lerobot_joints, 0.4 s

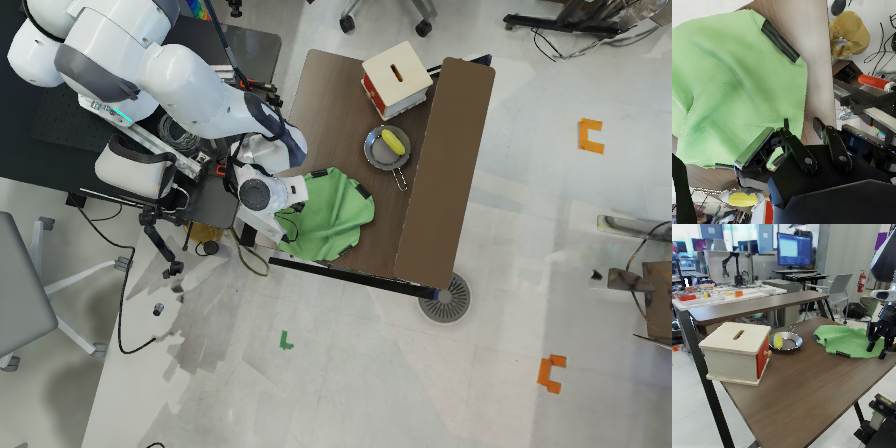R joints -15 38 -2 -128 43 160 -130, 473 -139 15, 5 21 -98, -96 30 2, 48. Camera 686 -362 1297, -4 14 -99, 96 26 -1
{"j1.pos": -14.7, "j2.pos": 37.6, "j3.pos": -2.1, "j4.pos": -128.1, "j5.pos": 42.9, "j6.pos": 160.0, "j7.pos": -130.2, "grip.pos": 54}

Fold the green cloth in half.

{"j1.pos": -14.9, "j2.pos": 37.5, "j3.pos": -2.0, "j4.pos": -128.3, "j5.pos": 42.9, "j6.pos": 160.3, "j7.pos": -130.3, "grip.pos": 5}
